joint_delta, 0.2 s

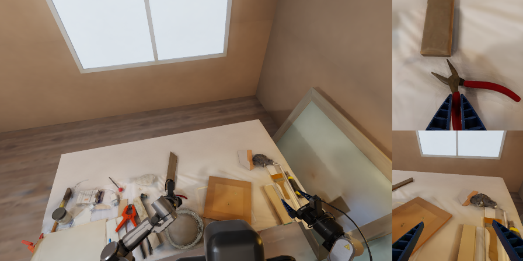R joints 8 -29 -63 -120 84 -79 47, 343 -418 215, 90 36 -26, 37 -93 1, 101. L joints -37 48 -33 -118 -149 -82 -140, 468 184 29, 60 -4 -80, -7 -100 0, 11. Camera -73 72 1172, 69 -4 -72, -8 -100 -2

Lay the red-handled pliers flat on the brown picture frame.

L480509518482520475499489
